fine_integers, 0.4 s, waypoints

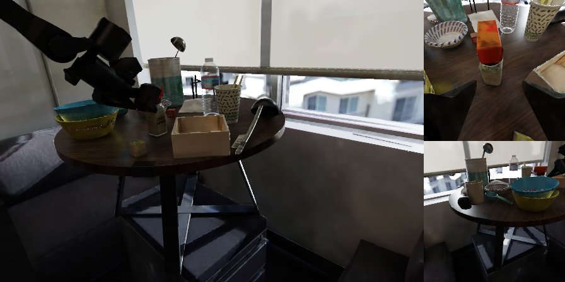R 406 -74 95, 75 12 -66, 13 -99 -4, 68. Camera -6 -608 253, 74 56 -38, 59 -81 -5
40553,-7375,9456,-27794,-1523,-12614,6779

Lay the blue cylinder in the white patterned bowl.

40009,-12446,10888,-29225,6046,-10238,4953
